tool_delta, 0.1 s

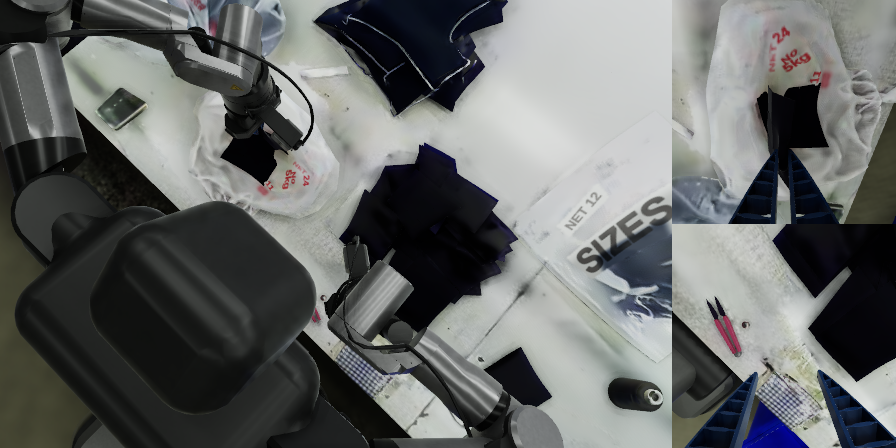R 45 1033 99, -2 99 12, 99 0 15, 60. L -157 987 450, 1 100 1, -62 1 -78, 9. Camera 1150, 0 97 25, 100 0 0

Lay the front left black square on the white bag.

R503473519501496489497 L496528526499500500491
